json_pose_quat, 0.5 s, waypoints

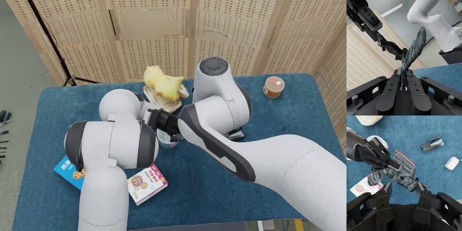R 423 -33 312, 0 0 -100, -5 -100 0, 47. L 450 -5 205, -49 -87 6, -67 33 -67, 7. Camera -19 53 1181, 49 2 -87, 0 -100 -2
{"right": {"position": [0.423, -0.033, 0.312], "rotation": [0.002, 1.000, -0.024, 0.002], "gripper": 0.047}, "left": {"position": [0.450, -0.005, 0.205], "rotation": [0.455, 0.109, -0.676, 0.569], "gripper": 0.007}}

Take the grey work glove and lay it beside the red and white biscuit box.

{"right": {"position": [0.407, -0.074, 0.377], "rotation": [0.001, 1.000, -0.025, 0.003]}, "left": {"position": [0.441, 0.025, 0.201], "rotation": [0.465, 0.210, -0.680, 0.527], "gripper": 0.000}}
